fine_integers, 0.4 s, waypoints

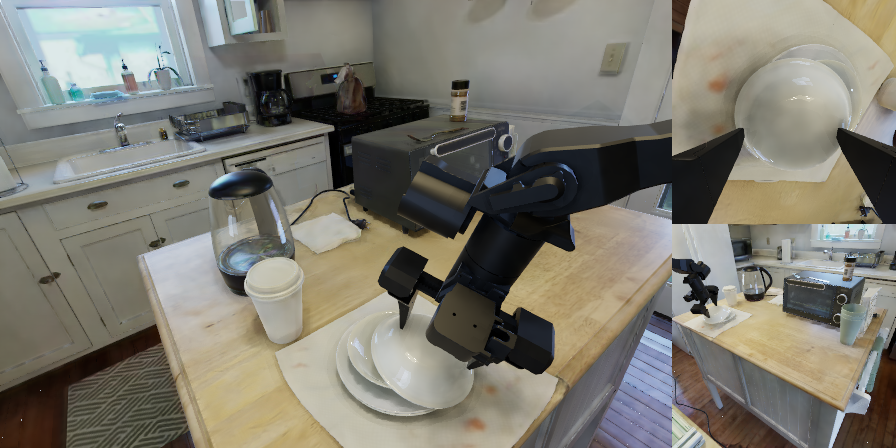R 479 191 77, 31 12 -94, 88 35 33, 86. Camera 297 462 409, 72 -52 -46, -62 -78 -9
47918,19105,7654,16394,24161,4140,8600

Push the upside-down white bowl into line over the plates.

48310,19223,7908,16787,24742,2996,8600
